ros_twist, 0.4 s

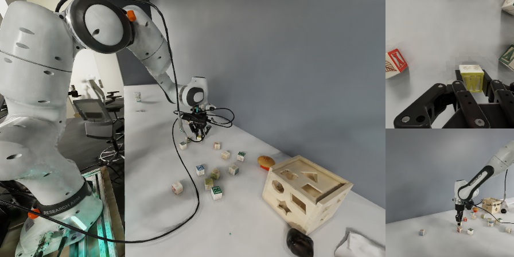R 608 62 29, -1 0 -100, -44 90 1, 30. Camera 163 -496 450, 52 73 -45, 81 -59 -4

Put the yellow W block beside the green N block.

twist: {linear: {x: -0.100, y: 0.006, z: 0.068}, angular: {x: 0.00, y: -0.01, z: -0.30}}
gripper: {position: 0.000}
